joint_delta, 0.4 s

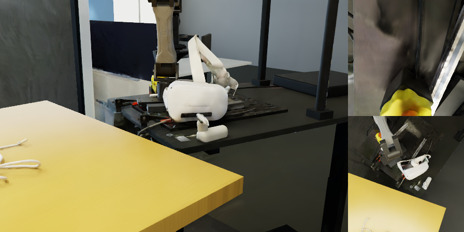R joints 166 69 49 -70 1 48, -147 7 117, 1 1 -100, 88 47 1, 56. Camera 1223 -171 347, -95 15 -29, 16 99 0

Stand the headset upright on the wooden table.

R495485574427491504518
